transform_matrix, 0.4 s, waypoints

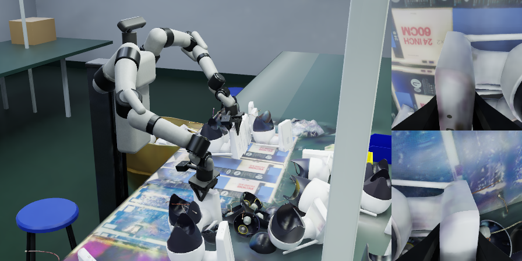R 411 -321 110, -12 22 -97, 28 94 18, 28. L 374 237 145, 17 0 -98, -98 2 -17, 27. Camera 860 -1660 869, -32 89 -34, 94 34 0
right matrix: -0.953 0.279 -0.119 0.411 0.249 0.944 0.217 -0.321 0.173 0.177 -0.969 0.110; gripper: 0.028
left matrix: -0.017 -0.984 0.175 0.374 -1.000 0.018 0.004 0.237 -0.007 -0.175 -0.985 0.145; gripper: 0.027

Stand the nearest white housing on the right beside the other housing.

right matrix: -0.952 0.286 -0.108 0.412 0.259 0.942 0.212 -0.332 0.163 0.174 -0.971 0.165; gripper: 0.000
left matrix: 0.026 -0.986 0.165 0.362 -1.000 -0.025 0.011 0.250 -0.007 -0.166 -0.986 0.117; gripper: 0.000
